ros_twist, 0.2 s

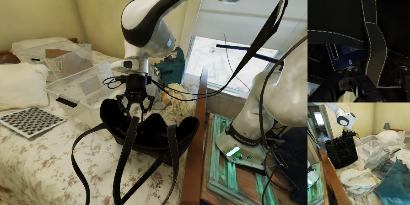R 426 245 287, -27 52 -81, -88 -47 0, 47. Camera 256 481 603, 31 -72 -62, -89 -44 6

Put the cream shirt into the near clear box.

twist: {linear: {x: 0.038, y: -0.065, z: 0.105}, angular: {x: -0.01, y: 0.01, z: 0.01}}
gripper: {position: 0.058}
